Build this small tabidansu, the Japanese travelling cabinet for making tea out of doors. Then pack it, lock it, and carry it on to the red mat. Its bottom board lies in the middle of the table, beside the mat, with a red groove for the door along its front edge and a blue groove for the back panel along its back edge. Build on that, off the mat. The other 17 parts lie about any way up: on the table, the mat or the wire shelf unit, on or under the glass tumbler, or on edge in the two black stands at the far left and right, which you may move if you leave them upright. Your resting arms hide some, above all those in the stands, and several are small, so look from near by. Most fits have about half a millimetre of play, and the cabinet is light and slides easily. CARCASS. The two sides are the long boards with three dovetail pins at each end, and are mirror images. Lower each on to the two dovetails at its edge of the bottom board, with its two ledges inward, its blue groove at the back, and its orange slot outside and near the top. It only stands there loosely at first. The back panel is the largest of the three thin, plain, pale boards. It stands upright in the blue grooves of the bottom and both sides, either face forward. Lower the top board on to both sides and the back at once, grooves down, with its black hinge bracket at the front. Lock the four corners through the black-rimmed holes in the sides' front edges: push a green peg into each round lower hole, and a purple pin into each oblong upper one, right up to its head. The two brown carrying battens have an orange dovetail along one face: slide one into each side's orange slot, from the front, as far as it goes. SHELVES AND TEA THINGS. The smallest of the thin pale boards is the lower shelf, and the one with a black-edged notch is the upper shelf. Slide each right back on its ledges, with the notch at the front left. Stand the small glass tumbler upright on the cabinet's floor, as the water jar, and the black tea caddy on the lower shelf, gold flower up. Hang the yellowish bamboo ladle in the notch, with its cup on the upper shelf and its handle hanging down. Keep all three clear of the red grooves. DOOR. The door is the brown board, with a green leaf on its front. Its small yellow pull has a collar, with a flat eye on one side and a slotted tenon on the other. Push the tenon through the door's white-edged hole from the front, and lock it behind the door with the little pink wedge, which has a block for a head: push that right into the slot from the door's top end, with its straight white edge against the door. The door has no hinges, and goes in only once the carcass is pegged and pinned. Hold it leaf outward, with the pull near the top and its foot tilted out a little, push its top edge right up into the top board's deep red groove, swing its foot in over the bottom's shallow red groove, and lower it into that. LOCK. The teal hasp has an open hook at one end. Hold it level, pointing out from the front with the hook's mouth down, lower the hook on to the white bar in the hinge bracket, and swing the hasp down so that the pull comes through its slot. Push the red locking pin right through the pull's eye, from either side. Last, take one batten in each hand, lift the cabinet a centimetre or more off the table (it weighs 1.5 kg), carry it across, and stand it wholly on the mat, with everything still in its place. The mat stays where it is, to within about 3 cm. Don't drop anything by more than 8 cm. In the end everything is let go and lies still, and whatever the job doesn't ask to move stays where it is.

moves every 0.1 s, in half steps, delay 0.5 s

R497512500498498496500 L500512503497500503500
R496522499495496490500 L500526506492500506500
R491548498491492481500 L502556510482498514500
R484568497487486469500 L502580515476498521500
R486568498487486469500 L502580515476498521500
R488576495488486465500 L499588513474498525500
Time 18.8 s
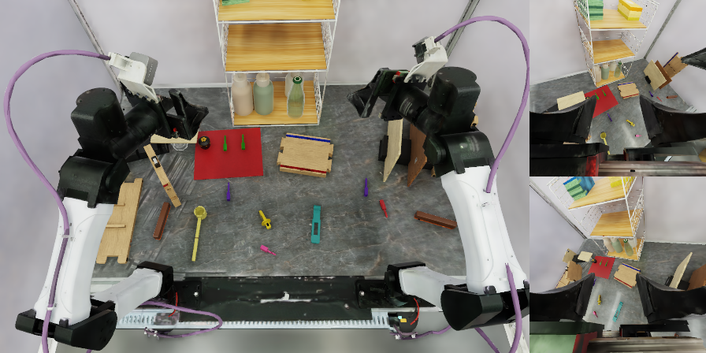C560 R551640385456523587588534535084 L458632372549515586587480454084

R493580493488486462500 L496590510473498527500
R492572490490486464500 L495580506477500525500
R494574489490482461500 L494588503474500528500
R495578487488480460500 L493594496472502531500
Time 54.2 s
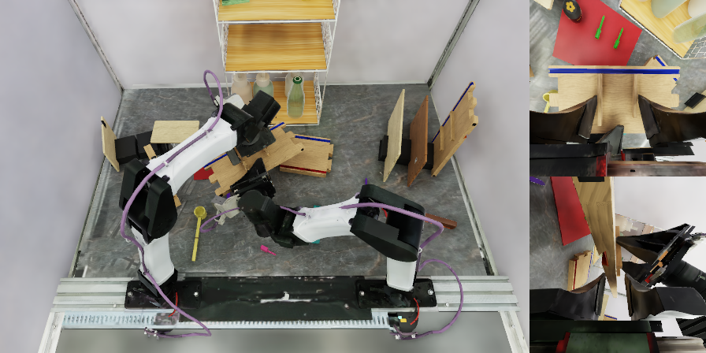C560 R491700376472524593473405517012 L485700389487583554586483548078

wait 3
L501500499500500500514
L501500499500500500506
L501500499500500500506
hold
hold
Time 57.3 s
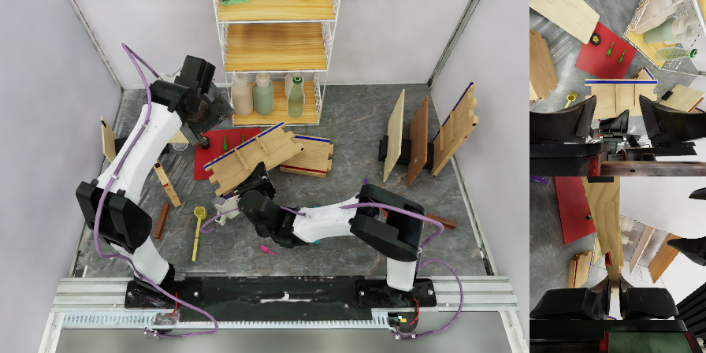C560 R491701376472525593472405517012 L462678393503584554579465550082

L487498499497508489500
L486498501497508492500
L492498500498506493500
L490496499498506493500
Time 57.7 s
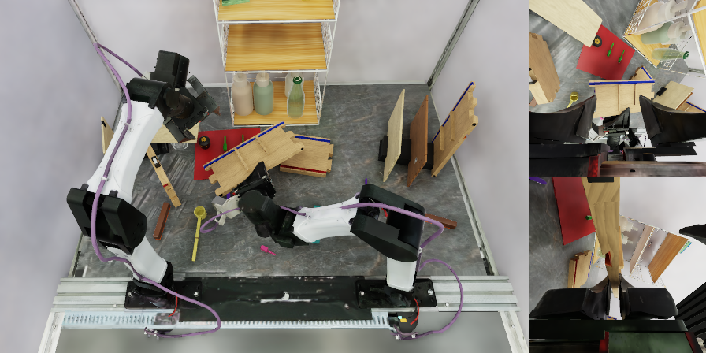C560 R491700376472524593473405517012 L456676394511584553577459549082

L489494501498506493500
L492496500498506493500
L494496500498504496500
L500496500
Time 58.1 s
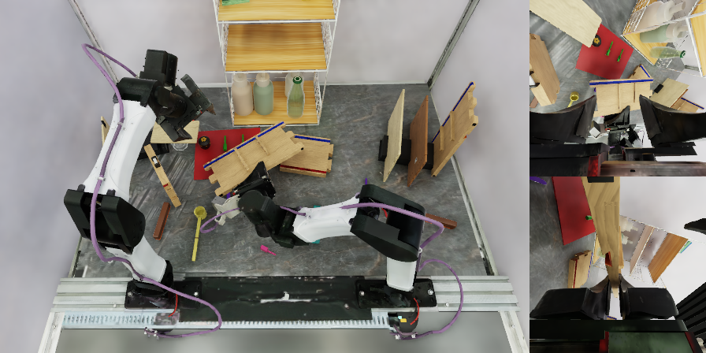C560 R491700376472524593473405517012 L453676394515584553576456548082

L503496500
L501496501
L501496501
L500496503
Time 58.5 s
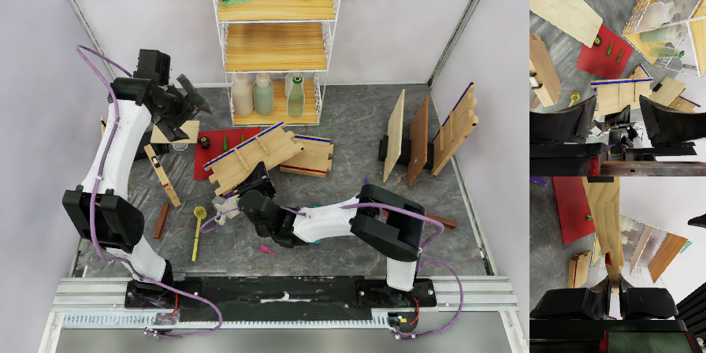C560 R491700376472524593473405517012 L451676394518584552575454548082

L499498504
L499502504
L499504504
L500506503
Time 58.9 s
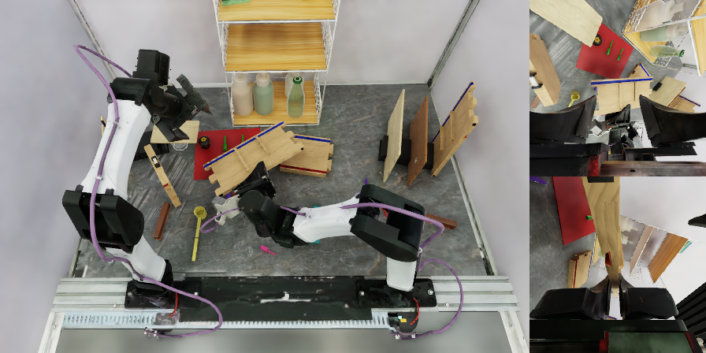C560 R491700376472524593473405517012 L452675393518584552575454548082

L500506503
L500508503
L500508503
L500506503
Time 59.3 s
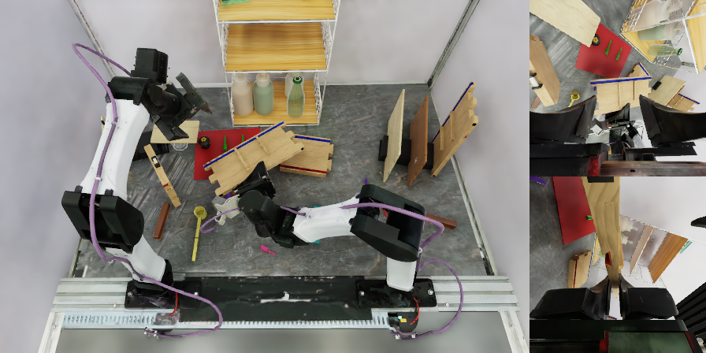C560 R491700376472524593473405517012 L452674394519583552575453547082

hold
hold
hold
hold
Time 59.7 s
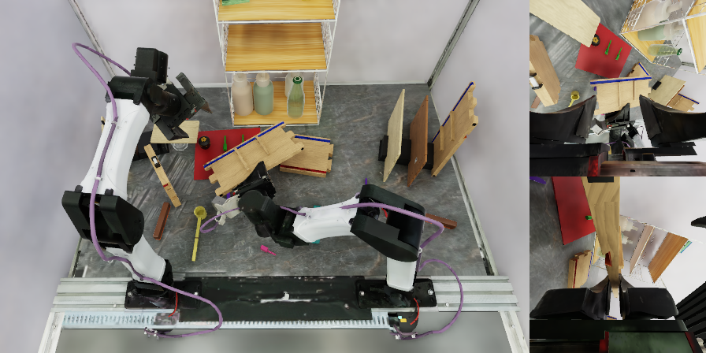C560 R491700376473524593473405517012 L452675394519583552575454547082

R500500503500502503490
hold
R503500506498506511490
R505500510495508517490
R508498515494514527490
R509494519495518533490
R513490525494522543490
R511486529494526548490
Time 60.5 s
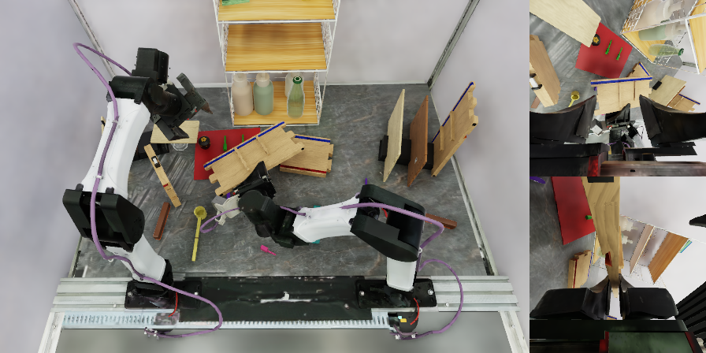C560 R491700376473524593474405517012 L452675394519584551575454547083

R509484532493526553490
R507484534493528556490
R507490531493526553490
R509494529493526553490
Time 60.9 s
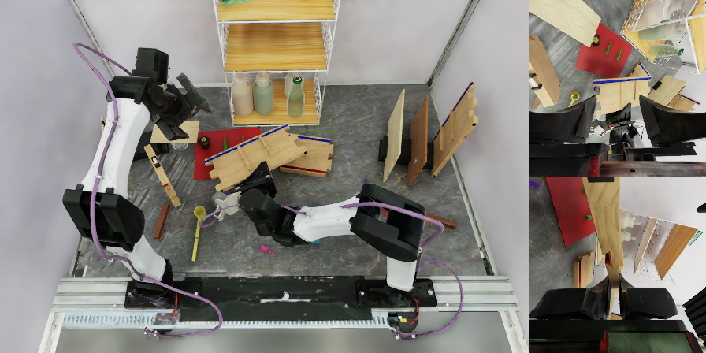C560 R493701378476523594487403521012 L452675394519584551575454547083

R507496528493526550490
R507498528494526551490
R506498529494526551490 L503504503
R506500529494526551490 L504506504500500497500
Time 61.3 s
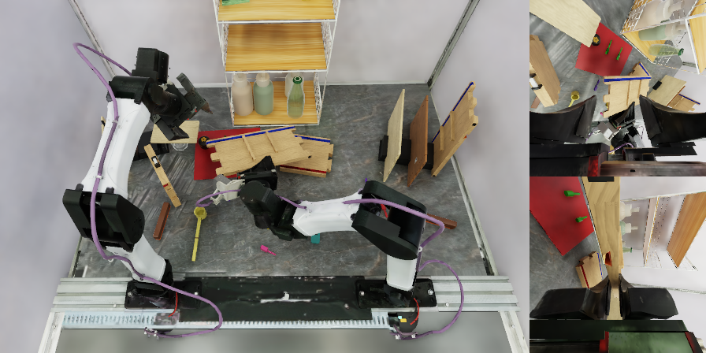C560 R495698382482520596516404523012 L452675394519584551575454547083

R506502529494524551490 L515516511501500493500
R506502529495524550490 L525526517501502490500
R504504528497524548490 L538544526501502484500
R503502530498524550490 L550552532502502480500
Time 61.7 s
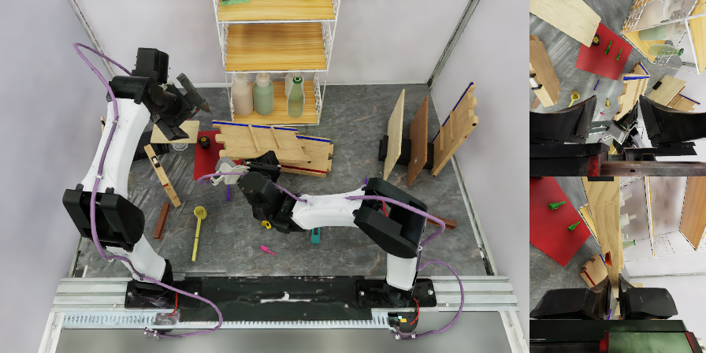C560 R497696385489518598543412521012 L452675394519584551575454547083

R502500531498524550490 L560560535502502477500
R502504531498524550490 L568562538503502476500
R504506531500524548490 L577560534506504473500
R504508531500524548490 L579560532506504470500
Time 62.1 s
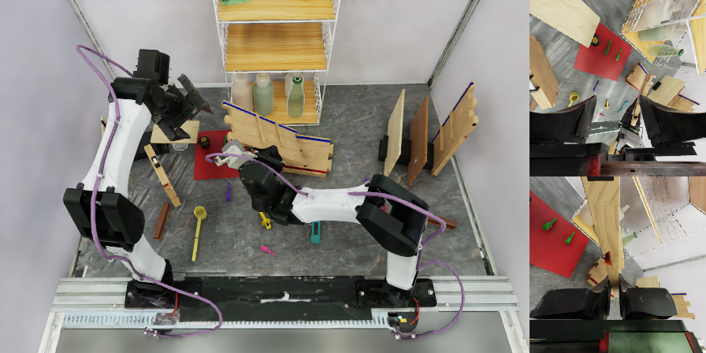C560 R499694388496517599566427515012 L453678395521583552574452547083

R504508531501522547490 L576560526506504470500
R503504532502522548490 L576558523504504469500
R503504532502522548490 L576556515504504469500
R502504531502522545490 L574552511504504469500
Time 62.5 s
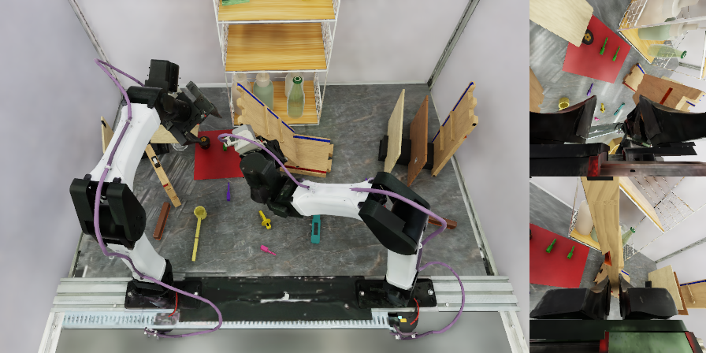C560 R501691392503515599585448505012 L459688399528582550570447548083

R500510524502516531490 L558532507506504476500
R502518521500514527490 L553522507506504478500
R504524520500512524490 L547518505506504481500
R502526518498510517490 L541516499503506484500
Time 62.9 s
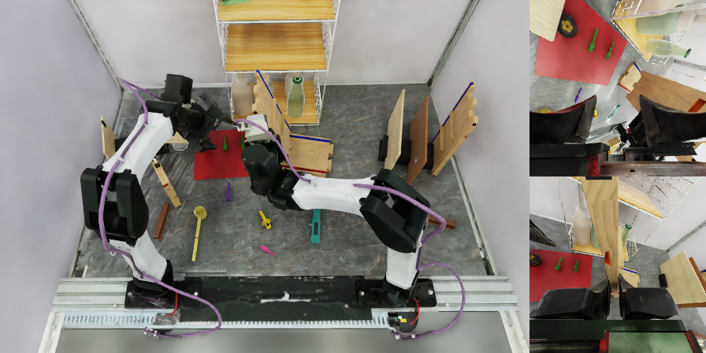C560 R502689395511513599596472493012 L467699401537579550563440549083

R505532518498510514490 L535518494501506487500
R506540517498508511490 L529514494499506489500
R504538514497506506490 L525510493501504490500
R503542511 L524508492500504492500
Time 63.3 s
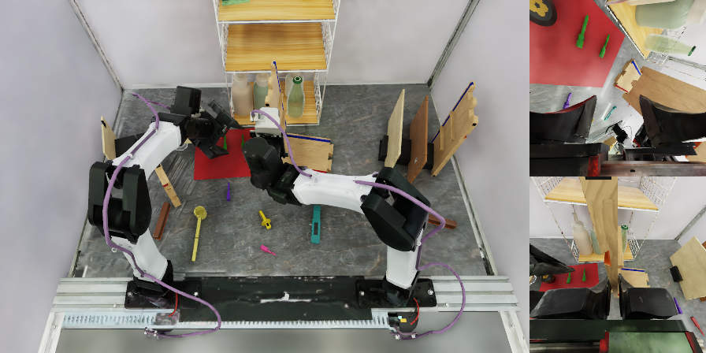C560 R503687398516512598599491485012 L473704403544574551557433548083

R503546508496502499490 L522508490500504494500
R505554507494502497490 L521506492498506496500
R506552505493502493490 L519506491498506496500
R505552507493500493490 L518508489498506496500
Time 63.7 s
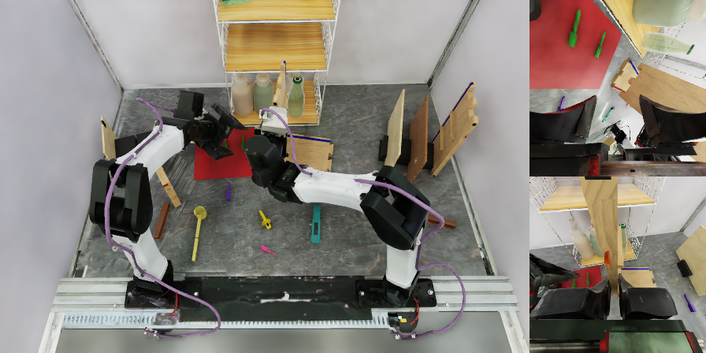C560 R505688399518512597598501481012 L475706403547572551555431547083

R503552506494500492490 L517506491498504496500
R503552506494500492490 L511504494
R502548507492500490490 L504502498
R502544507492500490490
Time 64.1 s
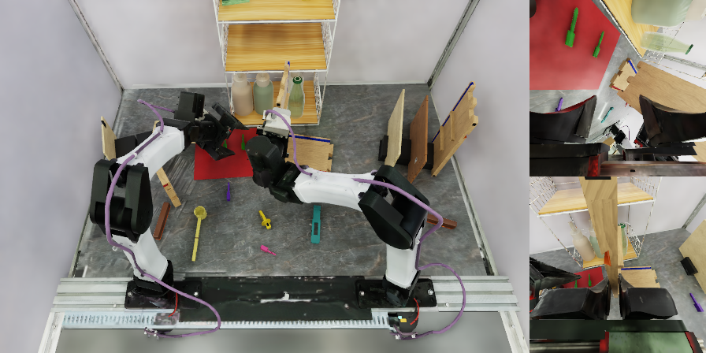C560 R505690400519512597598505480012 L476707403547572551554430547083

R503538506492500490490
R502536504494500492490
R502538504492500490490
R502538504492500490490
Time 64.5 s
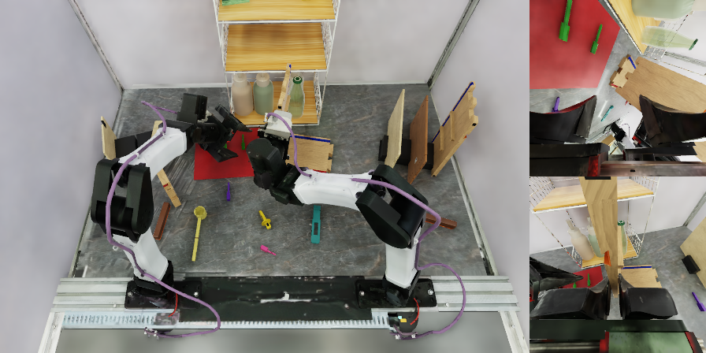C560 R505692400519512597598505480012 L478707402550571550554430546083

R502534504492500490490
R503524503495500493490
R500512500
R500504500
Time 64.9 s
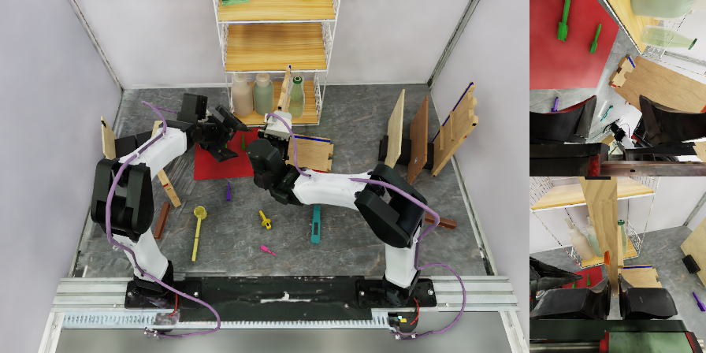C560 R505692400520512597598505480012 L478707402550571550554430546083

hold
hold
R499502499
R499504499
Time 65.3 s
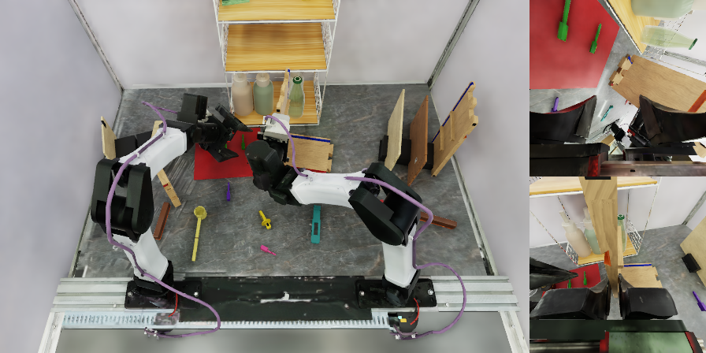C560 R506697400520514597598502479012 L478707402550571550554430546083

R500506500
R500506500
R500508500499498499490
R500506500
R499506499
R497506500
R497506500
R497506500
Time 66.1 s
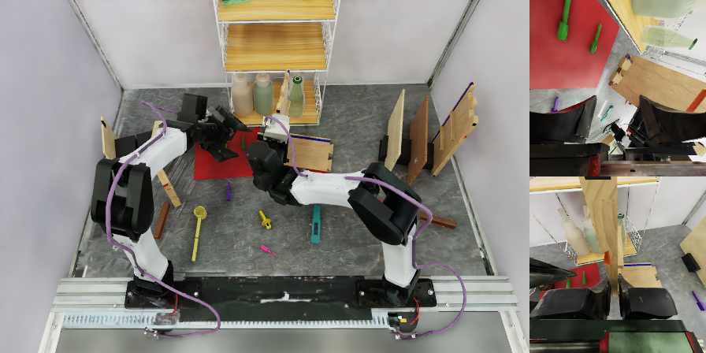C560 R506697400521514597598501479012 L478707402550571550554430546083

R497504500500496500490
R497504500
R496502502
R496498502
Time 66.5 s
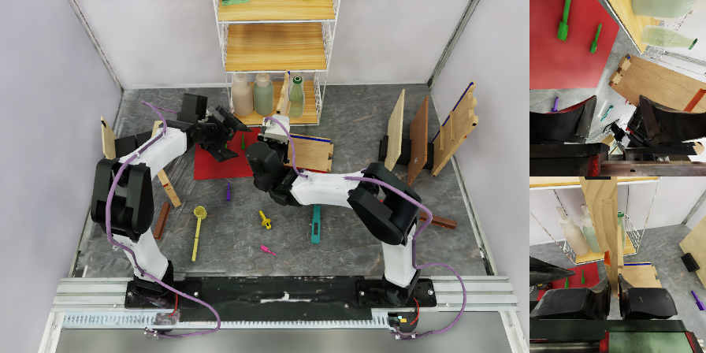C560 R506698400521514597598500479012 L478707402550571550554430546083

R494496503
R494498503
R494498503
R494500503
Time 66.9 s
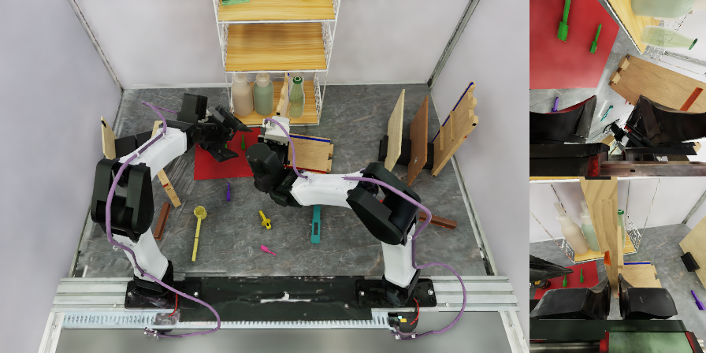C560 R506700400520515597598499480012 L478707402550571550554430546083

R494500503
R497500503
R497502503
hold
R499500501
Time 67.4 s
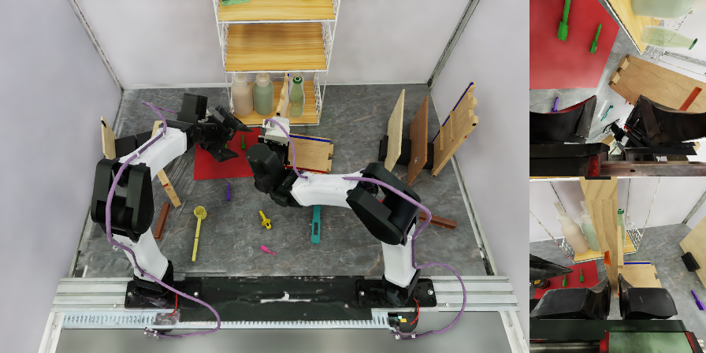C560 R506700400520515597598499480012 L478707402550571550554430546083

R497500500
R499500499
R499502499
hold
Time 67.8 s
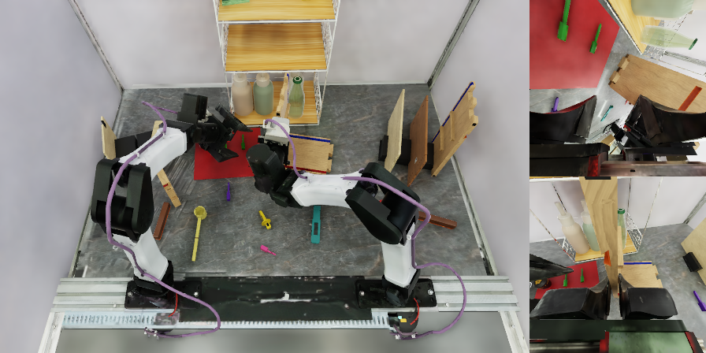C560 R506700400519515597598500480012 L478707402550571550554430546083

R497502500
R497502500
R497504500
hold
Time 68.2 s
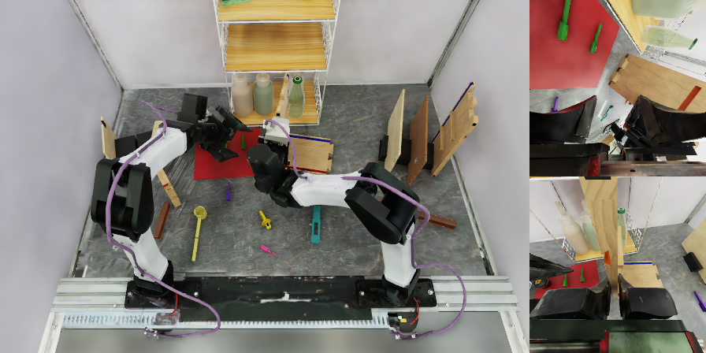C560 R506700400519514597598500481012 L478707402550571550554430546083

R499504499
R499504499
R499504499
R499506499
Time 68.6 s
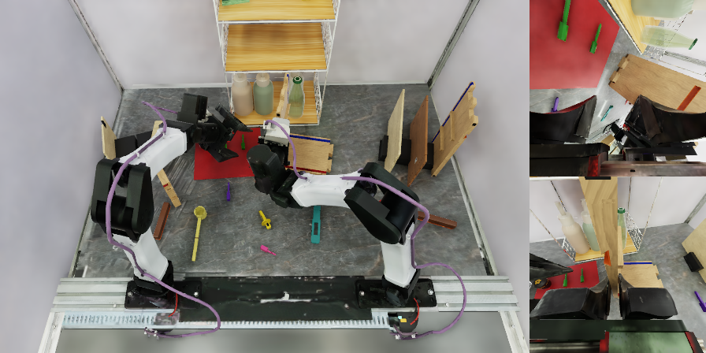C560 R506701400519514597598500481012 L478707402550571550554430546083

R499506499
R499506499
R499508499
R499508499
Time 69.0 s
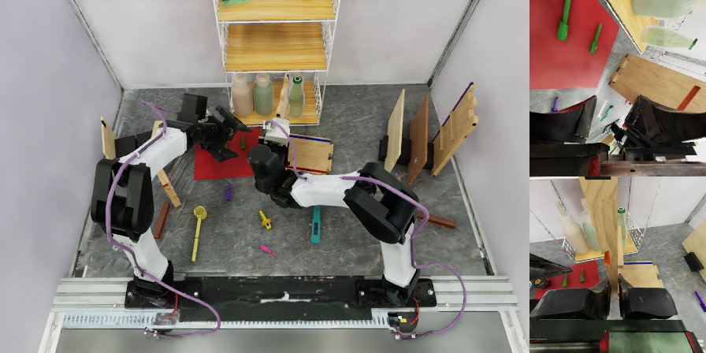C560 R506701400519514597598500481012 L478707402550571550554430546083

R499508499
R499506499
hold
hold
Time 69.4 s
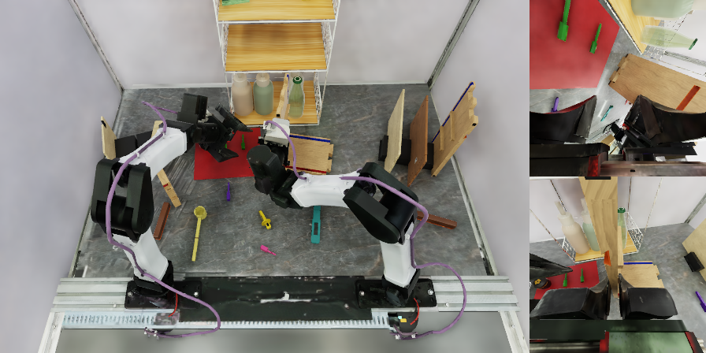C560 R506701400519514597598500481012 L478707402550571550554430546083

hold
R499504499
R499506499
R500510500
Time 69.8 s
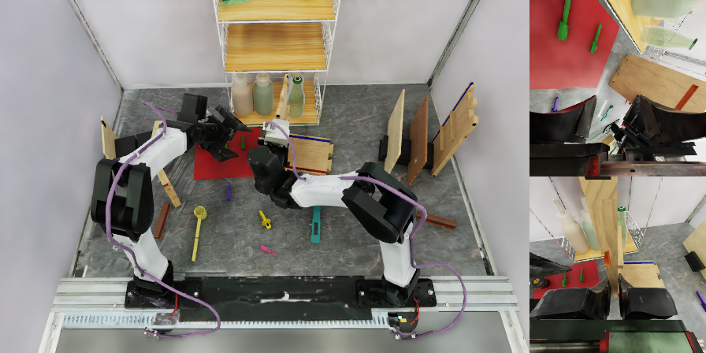C560 R506702400519514597598500481012 L478707402550571550554430546083

R500514500
R500514500
R500514500
R500510500
R500510500
R500508500
R500508500
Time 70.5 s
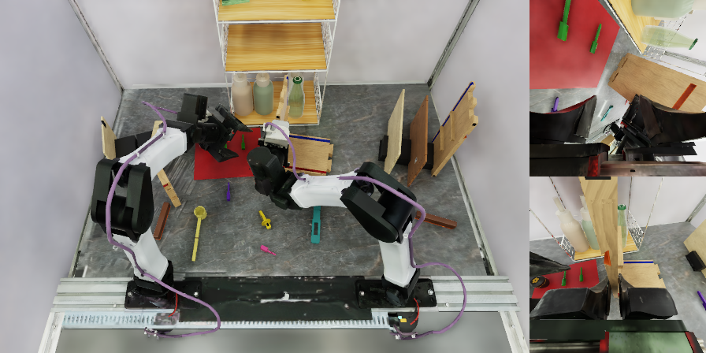C560 R506704400519514597598500481012 L478707402550571550554430546083

R500508500
R500508500
R500508500
R500508500
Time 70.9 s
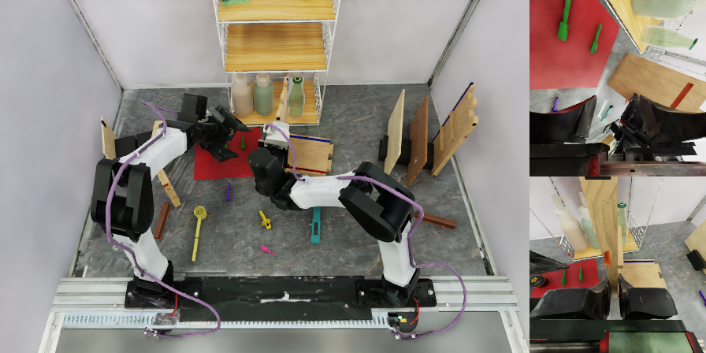C560 R506704400519514597598500481012 L478707402550571550554430546083

R500508500
R500508500
R500508500
R500508500
R500508500
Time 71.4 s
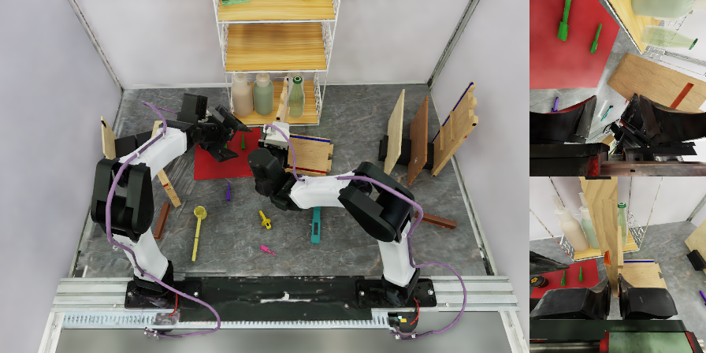C560 R506704400519514597598501481012 L478707402550571550554430546083

R500508500
R500508500
R500508500499500499532
R500508500499498499532
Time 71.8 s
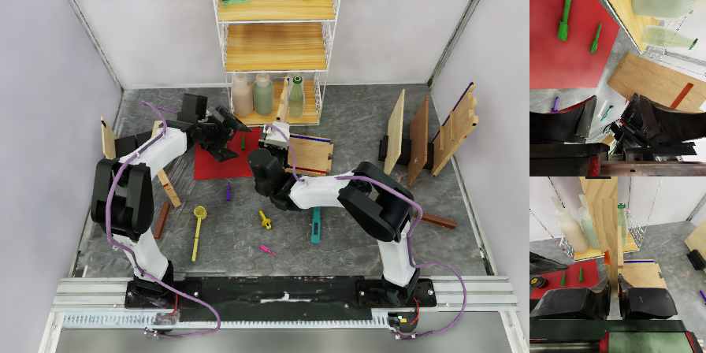C560 R506704401520513597598501480012 L478707402550571550554430546083

R501506499499498499529
R501490499
R501478501
R501476501
R501478501
R500478500
R500478497
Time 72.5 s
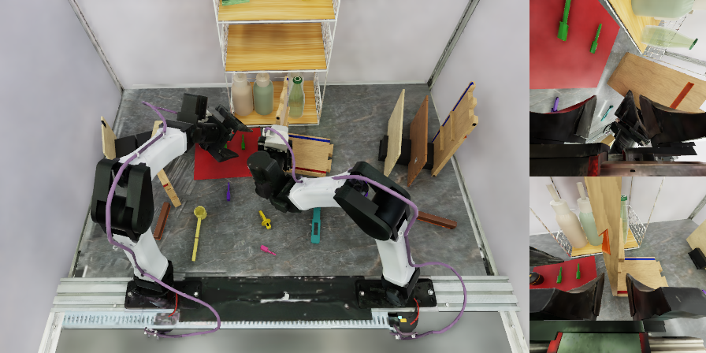C560 R506708400519515597598498481043 L478707402550571550554430546083

R498478490
R498482485
R494490473
R497496465
R495500449
R496502439498504496500
R498500439498506496500
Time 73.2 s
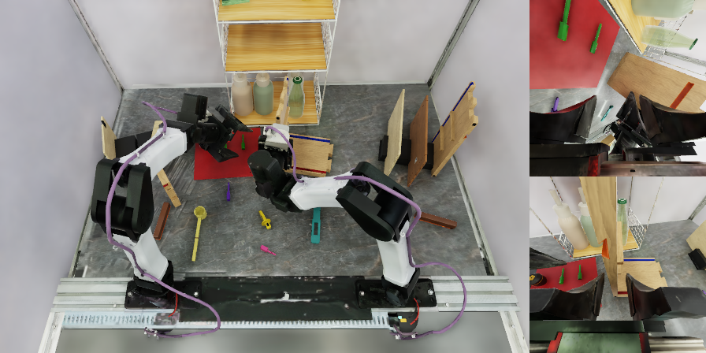C560 R506705400518514597598501481043 L478707402550571550554430546083

R503500443498506496500
R506504452497508494500
R511508464498508493500
R511510467498508493500
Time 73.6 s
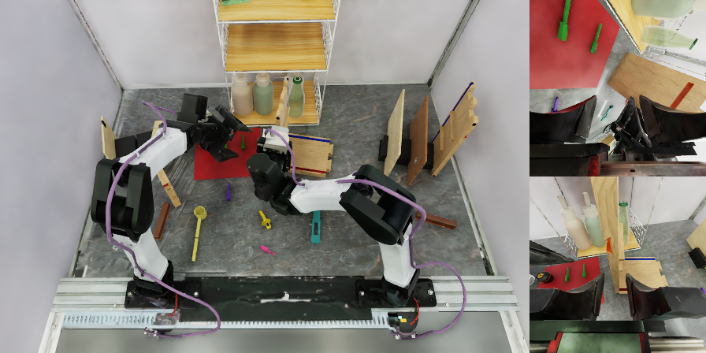C560 R504704395517514598599502483043 L478707402550571550554430546083

R510508471498506493500
R510508468498506493500
R508504470498504493500
R509506473498504493500
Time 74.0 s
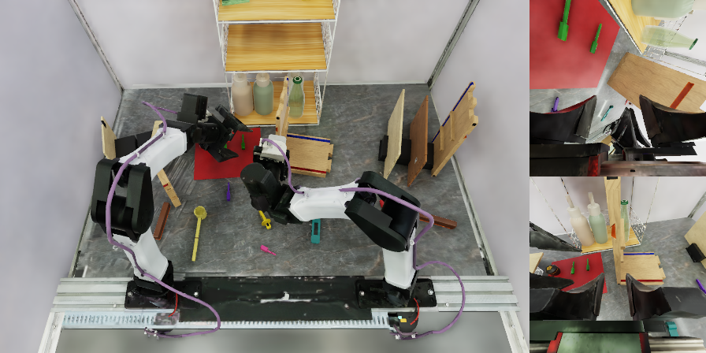C560 R502702389517514598598503483043 L478707402550571550554430546083

R510508474498504493500
R512508475498506493500
R512508478498506493500
R510508482500506492500
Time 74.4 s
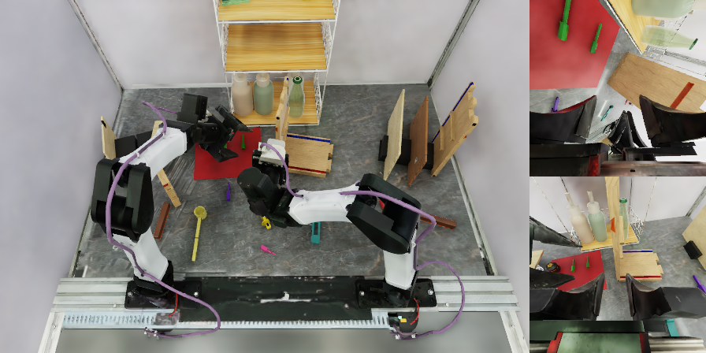C560 R502702386517514597598503482043 L478707402550571550554430546083

R511506488501504493500
R512504489501504493500
R509506490500504494500
R508502491500504494500
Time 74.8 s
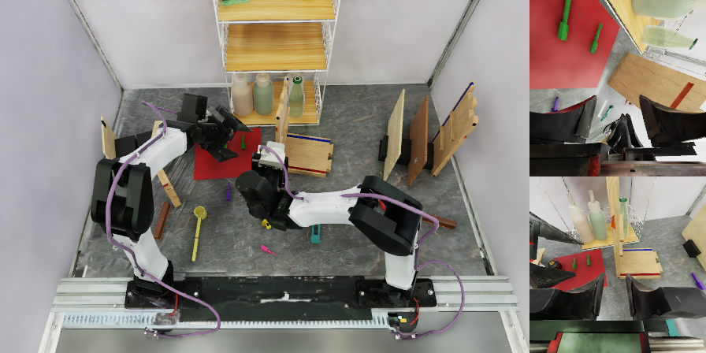C560 R501702384517515597598503482043 L478707402550571550554430546083

R507502493500504494500
R505502494
R506500497
hold
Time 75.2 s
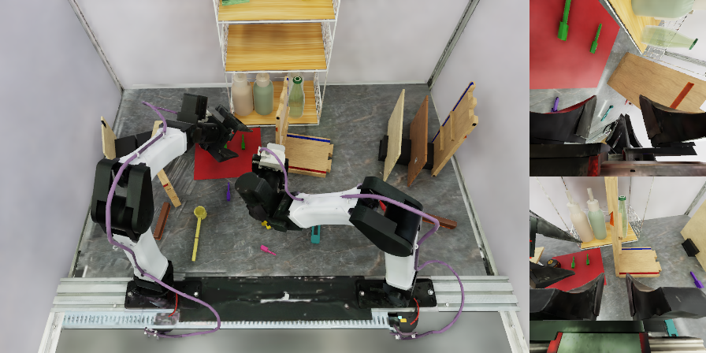C560 R502703383518515597598502482043 L478707402550571550554430546083

hold
hold
hold
hold
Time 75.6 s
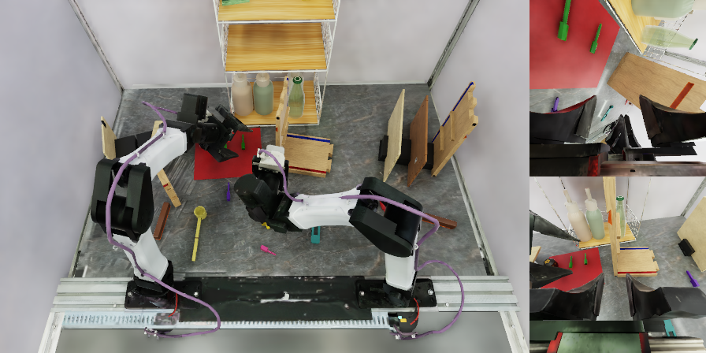C560 R503703382520514597598500480043 L478707402550571550554430546083

R503496500500500503493 L495500493503502503460
R508496497499500501493 L492502488504502504460
R525490493496500499494 L482504470512506508460
R542488489493500496500 L473498459520510510481
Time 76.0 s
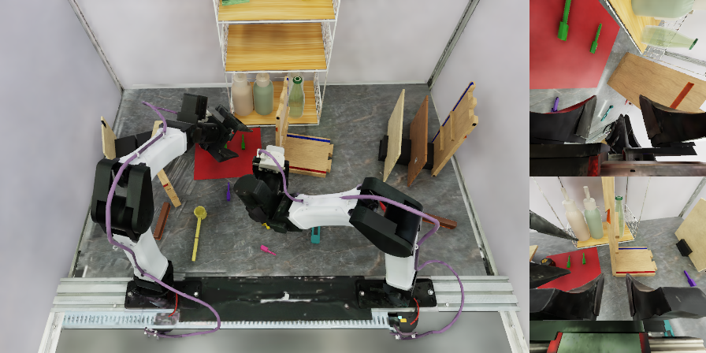C560 R503703382520514597598499480043 L478707402550571550554430546083

R566486487488500492500 L466486451535514515486
R579486485484500491500 L464472454546516518500
R565498491484500491500 L470468473545514516500
R569504495480498490500 L476474481545514516500
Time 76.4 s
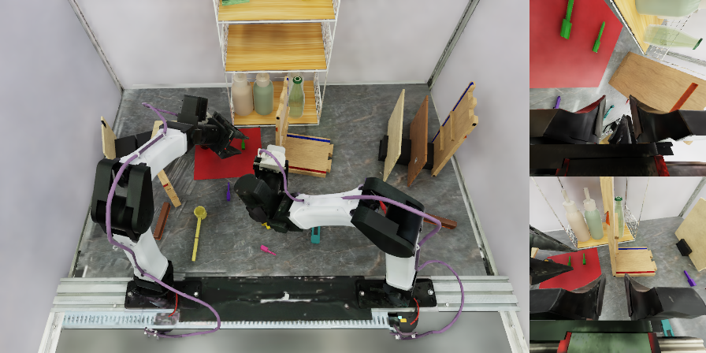C560 R504702381520514597598500479037 L477711399549573547555432548040

R572512495477498487500 L485480487545516519500
R575516495475496486500 L486486482542514519500
R581508500474498487500 L498484485545516519500
R581510503473496489500 L508478491548516519500
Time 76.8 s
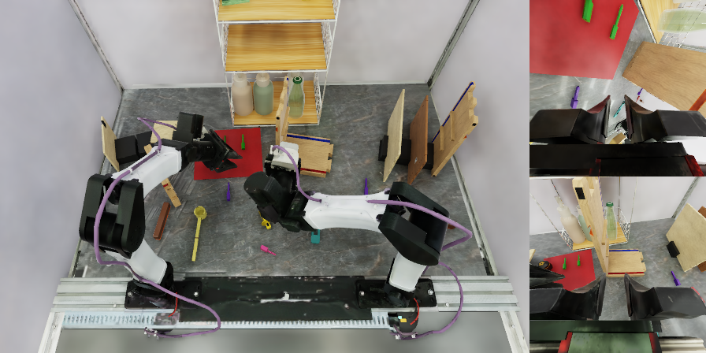C560 R514695379522517596597499478036 L473713387547572550563432539026

R582514507470496489500 L515480495548518519500
R584520511468494487500 L520480499546516520500
R581522514465492488500 L521478503548514519500
R580524519464492486500 L524478506546514518500
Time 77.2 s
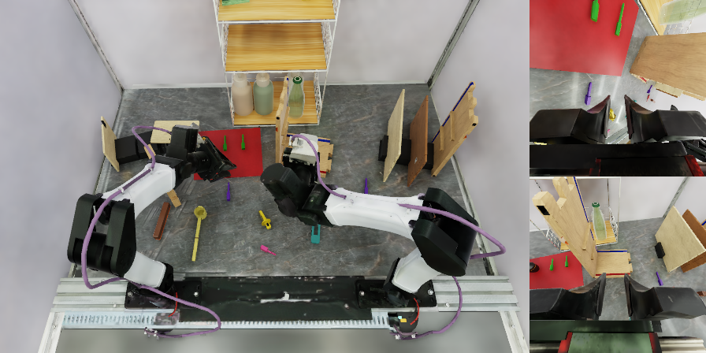C560 R525691378524522594597495476036 L469715382544569557570434527026

R577524519463490488500 L527476506546514518500
R575522522463490490500 L529474510548514519500
R569512522464488495500 L529474510549512517500
R566502525467488500500 L532474510549512517500
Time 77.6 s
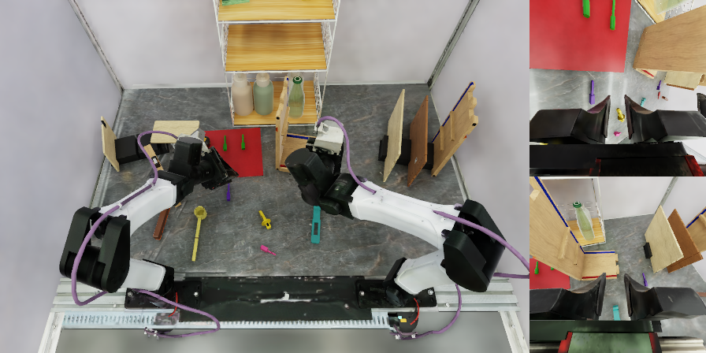C560 R540688381527531591596492474036 L472717378543565563578438511026

R565494524469488504500 L532474513548512516500
R561494523471488506500 L535470515549510515500
R563494520471486509500 L538470518549510515500
R562496518471486511500 L542478516548510516500
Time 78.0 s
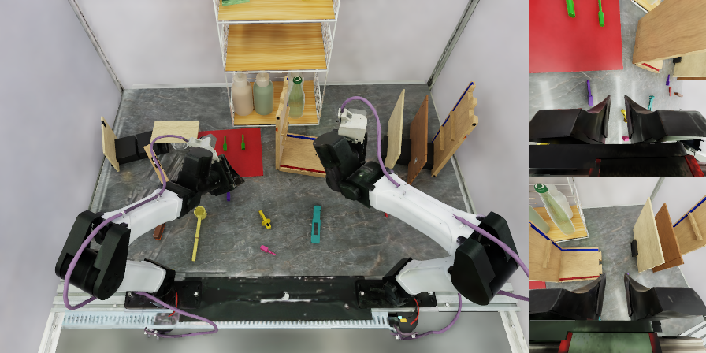C560 R556691383532544584595483473036 L477719374543560568584446495026

R559498518472486513500 L539480517545510516500
R556502524471486517500 L551480522546510518500
R557508533468486520500 L561478525549510517500
R541514532470486518500 L555476526543508512500
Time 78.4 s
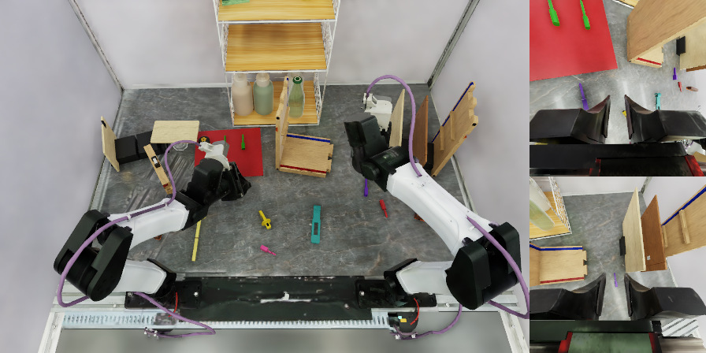C560 R570689386533555577594482473036 L482719373543552574587455480026

R529520540473486521500 L565470535544508511500
R516522545474486522500 L574458546547508508500
R512520546478488524500 L577454549544506505500
R509520546481492521500 L589448554543508504500
